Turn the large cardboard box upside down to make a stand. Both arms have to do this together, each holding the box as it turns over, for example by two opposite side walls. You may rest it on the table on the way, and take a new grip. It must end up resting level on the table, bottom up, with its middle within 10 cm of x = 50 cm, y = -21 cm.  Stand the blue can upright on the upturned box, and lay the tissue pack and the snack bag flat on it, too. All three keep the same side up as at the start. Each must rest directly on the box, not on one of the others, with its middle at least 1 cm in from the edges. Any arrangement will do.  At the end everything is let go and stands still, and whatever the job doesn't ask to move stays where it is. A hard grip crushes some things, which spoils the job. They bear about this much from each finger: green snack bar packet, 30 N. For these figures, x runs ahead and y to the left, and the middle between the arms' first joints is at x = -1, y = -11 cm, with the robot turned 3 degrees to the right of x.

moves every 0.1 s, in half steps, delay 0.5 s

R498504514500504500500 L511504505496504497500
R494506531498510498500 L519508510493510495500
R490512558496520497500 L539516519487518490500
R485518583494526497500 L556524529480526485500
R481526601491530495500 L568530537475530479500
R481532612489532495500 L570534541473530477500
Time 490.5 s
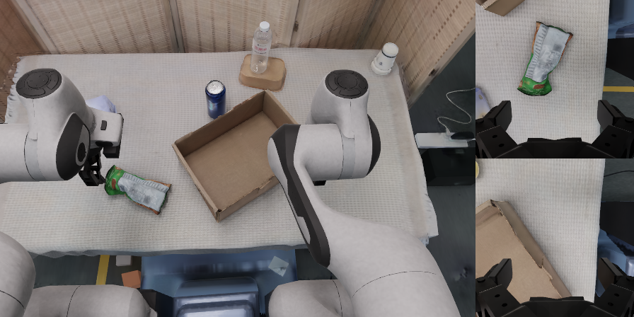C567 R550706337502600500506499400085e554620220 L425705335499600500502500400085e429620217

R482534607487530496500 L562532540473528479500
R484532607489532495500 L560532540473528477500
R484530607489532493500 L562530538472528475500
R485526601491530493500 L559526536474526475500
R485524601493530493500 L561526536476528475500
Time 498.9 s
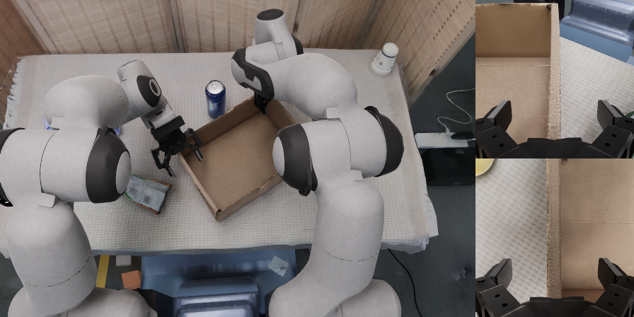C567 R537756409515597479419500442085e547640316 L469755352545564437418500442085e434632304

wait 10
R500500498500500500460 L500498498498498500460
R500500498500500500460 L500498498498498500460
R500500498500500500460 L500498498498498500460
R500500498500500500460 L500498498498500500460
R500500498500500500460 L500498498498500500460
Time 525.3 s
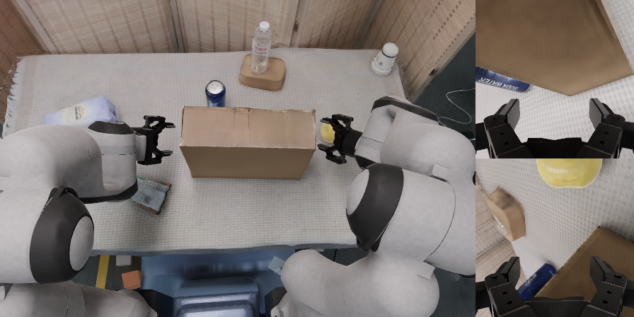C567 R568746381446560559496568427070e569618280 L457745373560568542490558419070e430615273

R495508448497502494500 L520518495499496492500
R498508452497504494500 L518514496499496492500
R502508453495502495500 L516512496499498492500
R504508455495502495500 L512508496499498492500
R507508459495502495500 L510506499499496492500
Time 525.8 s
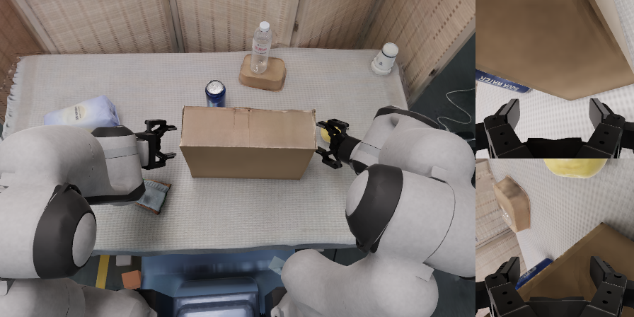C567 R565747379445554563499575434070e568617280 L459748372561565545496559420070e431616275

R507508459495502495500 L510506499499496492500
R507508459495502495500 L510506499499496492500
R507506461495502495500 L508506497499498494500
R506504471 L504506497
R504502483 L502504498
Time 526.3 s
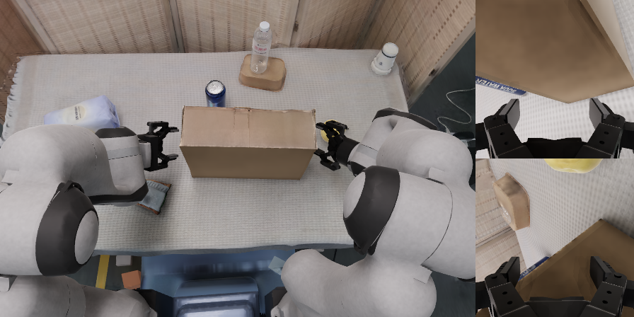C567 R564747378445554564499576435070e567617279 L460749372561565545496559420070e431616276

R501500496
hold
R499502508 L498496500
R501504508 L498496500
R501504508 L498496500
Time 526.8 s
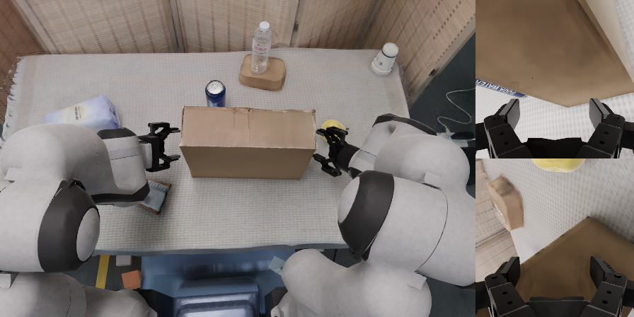C567 R565748372447557563500574433070e565616277 L461750371562563546499559419070e431617277

R501504508 L498496500
R501504508 L498496500
R501504508 L498496500
R501504506 L498496500
R501504506 L498496500
R501504504
R501504504
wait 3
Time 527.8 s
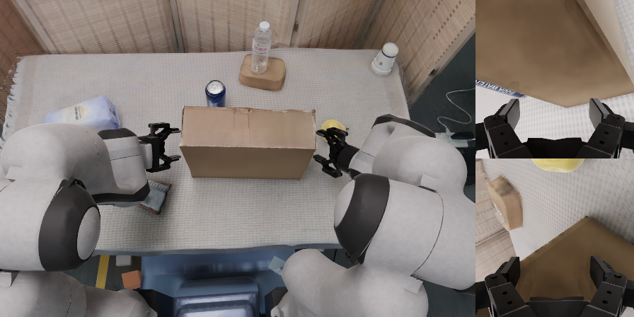C567 R565747372447557563501574433070e564616276 L461750371562563546499559419070e431617277

hold
hold
hold
hold
hold
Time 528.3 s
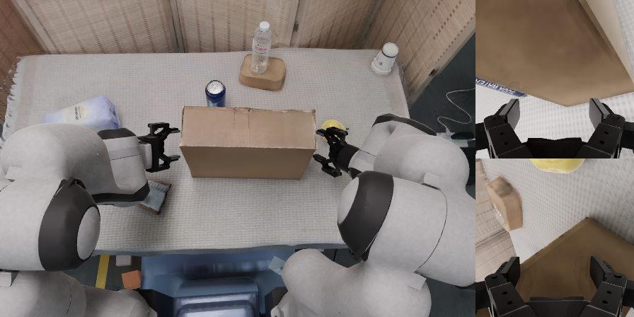C567 R565748373447557563500574433070e565616277 L461750372562563546499559419070e431617277

hold
hold
hold
hold
hold
hold
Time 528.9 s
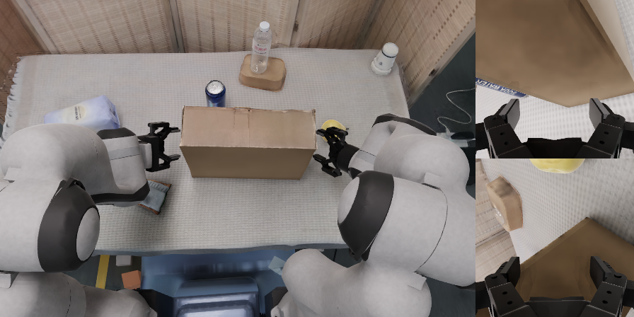C567 R565748373447557563500574433070e565616277 L461749372562563546499560420070e431617277

R497498494504500499500 L501502496498502498500
R497498490508502501500 L503502496499504496500
R488498489508502501500 L513502494
R478498489508500501500 L520502495
R468498490506500499500 L526504497
R462498491506500499500 L530504498
R460496491 L532502500
R460496491 L533502502
R462494491 L533504504
R462494489503500496500 L537504503
R454494488503498496500 L545504502
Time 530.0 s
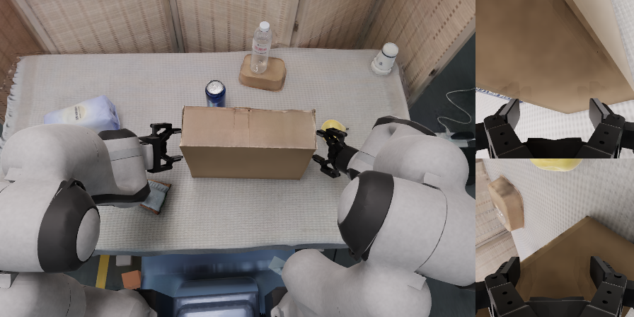C567 R563748373447555564498575434070e565616277 L464749371565562545499560420070e432616277

R446494487503494496500 L553504501
R438494486506492497500 L563504502
R428496487506490497500 L571502501500506502500
R427478485506490499500 L570484499500508502500
R427460485504488499500 L570466497500510502500
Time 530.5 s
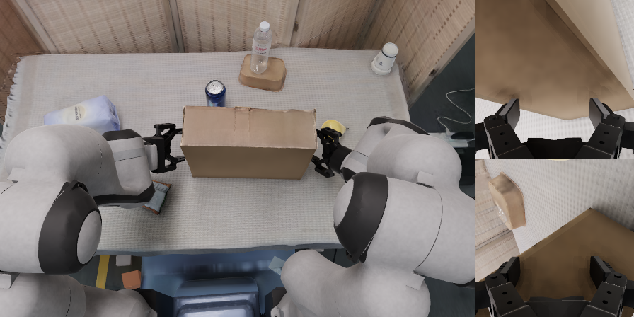C567 R560748373448555566496575434070e563616277 L466749371564561546501559419070e432616277

R430448487492486501500 L570452493488508500500
R430440487478484503500 L571440490475506497500
R430442491462480505500 L571438484461502495500
R431446497454478506500 L572440482455500494500
R434458505450476505500 L574450480451496492500
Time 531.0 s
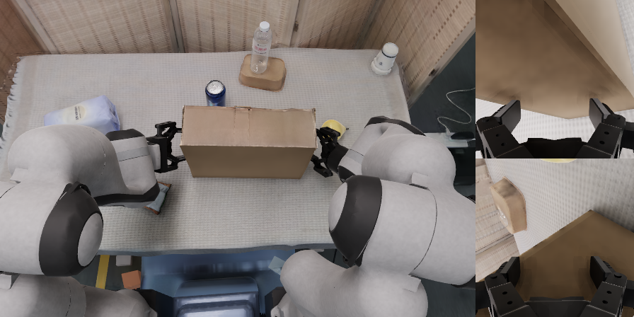C567 R560748374451556567497576435070e561615276 L466749371562563547502559419070e433616276

R433472509446476505500 L576460478449494493500
R435488513444474505500 L576470478446492491500
R435498515444474507500 L578474477446492489500
R434510517443472510500 L578480479446492487500
R432520519441472512500 L576480482446490485500
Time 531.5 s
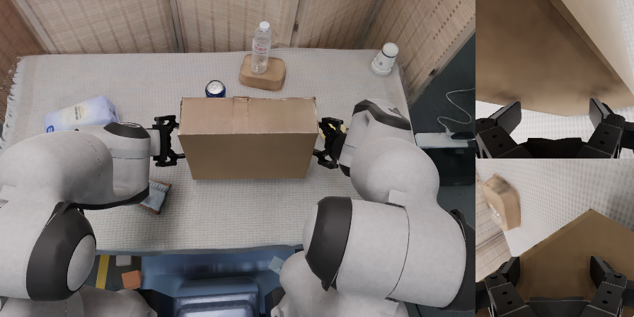C567 R560738374450567555500563423070e553614269 L467742370560571536504543410070e432614270

R430528521439472512500 L575484486445488483500
R429532524439474512500 L575488490445488481500
R429536524439474512500 L574498496445486481500
R427536524439474510500 L573508500443486481500
R426540522436476507500 L571518505443486481500
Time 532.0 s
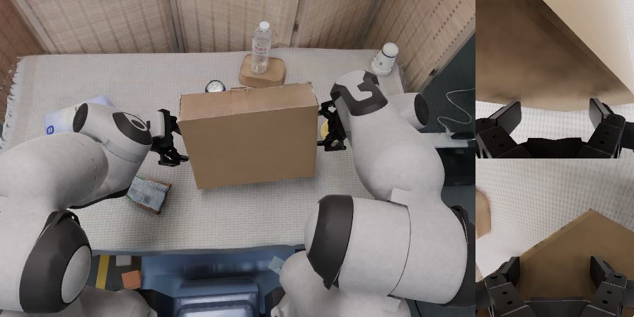C567 R561734378453585523511532406070e556615273 L469740364559579515514508401070e431614267

R426542522436478505500 L572524509441486482500
R428546520436478503500 L572530513443486479500
R428548518436480501500 L573534515443486479500
R429554516435482499500 L571540517442486477500
R431558513435484495500 L571546521444486477500
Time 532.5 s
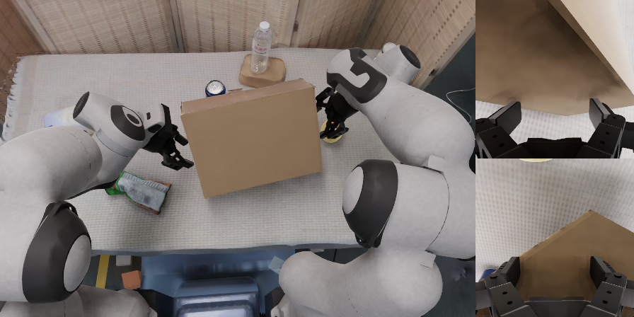C567 R562737383455589493521503402070e569621286 L472740358564577499523479405070e431615270

R433566511434486493500 L570554527444486475500
R435572511436488492500 L571562533446486475500
R437574508443490494500 L570566539454488476500
R440570504451494496500 L569562545463488477500
R441558500460496499500 L567554548471490480500
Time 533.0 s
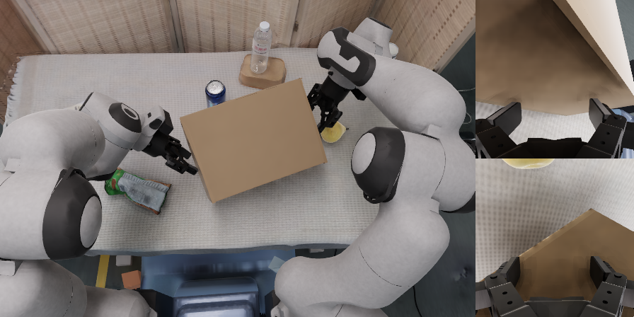C567 R561746388466583456531466411070e577639309 L475748352573565479528443423070e431620284

R445538493468500502500 L565534550480492485500
R446524489476500505500 L563522552488494487500
R446516487483502506500 L563514552495494491500
R447512483487500508500 L561508552497494492500
R445512481487500508500 L561510548499494492500
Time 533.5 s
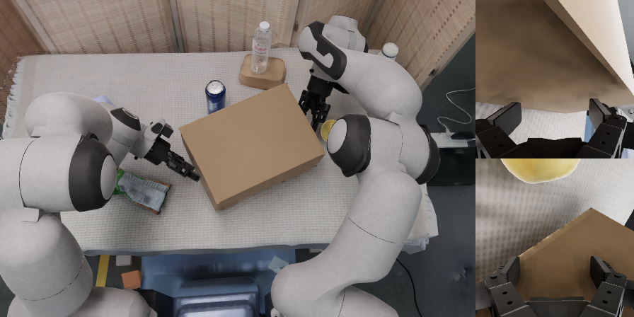C567 R559758391477572434531441425070e575659326 L476759349580551468526423442070e431628299

R445514481489500508500 L561514546499494492500
R445518481489500508500 L561518546499494492500
R443522481489500510500 L558522545499496492500
R443518481489500510500 L558520545501496494500
R443514481489500510500 L558518543501496494500
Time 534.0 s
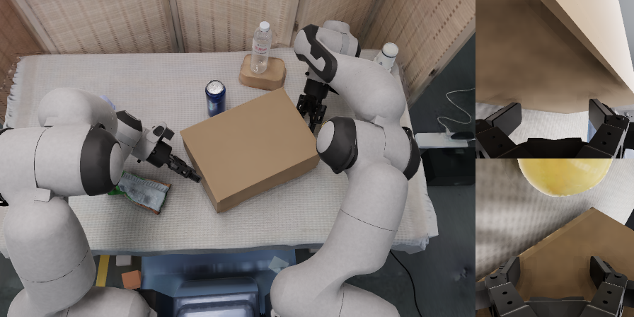C567 R559764392478568430530436429070e573671331 L476764349581546465524418447070e430634307

R443508483489500510500 L556514543501496494500
R443504483489500510500 L554514543501496494500
R443504483489500510500 L552514545501496496500
R443506483489500510500 L552512545501494496500
R443506483489500510500 L552512545503494496500
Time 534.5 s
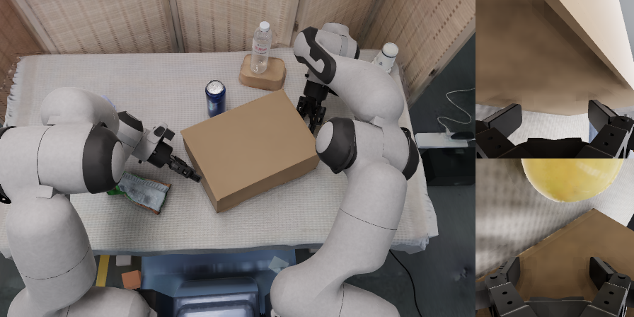C567 R559767392478567429529435430070e573672331 L477766350582545465523418448070e430635308

R443506481489500510500 L552512545503494496500
R443506481489500510500 L552512545503494496500
R443506481489500510500 L552512545501496496500
R445504481489500510500 L551512546501496496500
R445504481489500510500 L550512544501496496500
R447504481489500510500 L548512542501496496500
R449504481489500510500 L548514542501496496500
R449504481489500510500 L548514542501496496500
